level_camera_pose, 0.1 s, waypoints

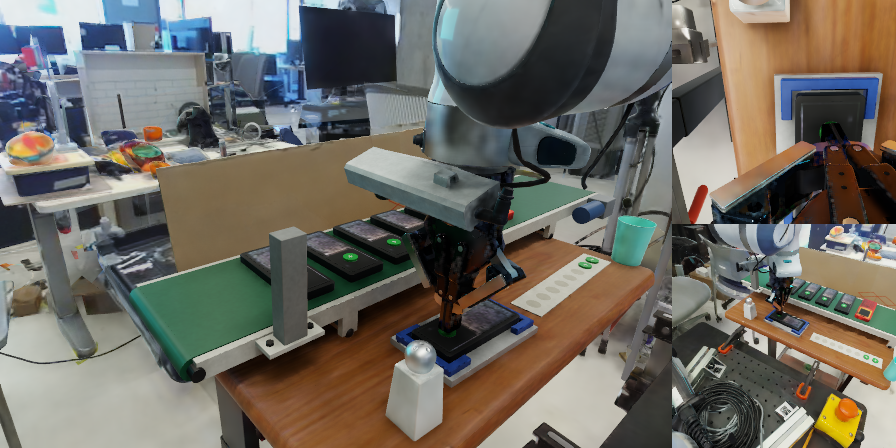R 123 257 386, 0 100 0, -59 0 80, 1. Camera 295, 1 37 93, 100 -2 0
R531564347500600500441500580001

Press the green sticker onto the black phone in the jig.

R531565346500600500440500580000
